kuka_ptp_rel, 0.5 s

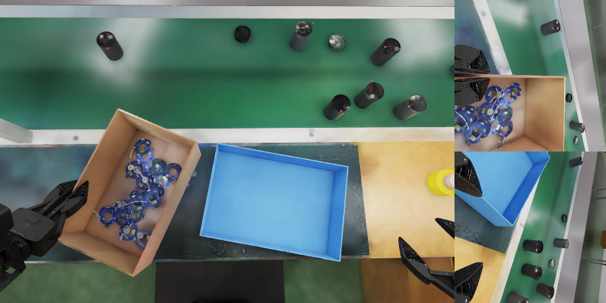R joints 31 -8 -60 -140 -1 42 79, 271 -443 233, 75 31 -59, 40 -91 3, 92. L joints 32 42 43 -149 62 69 -5, 373 306 238, 69 -31 -65, -41 -91 0, 4. Camera 311 -6 865, 21 -2 -98, -1 -100 2

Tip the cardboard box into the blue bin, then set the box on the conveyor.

L: PTP_REL {A1 1.25, A2 0.99, A3 0.36, A4 0.29, A5 1.28, A6 -1.38, A7 1.03}
L: GRIP(0.0)
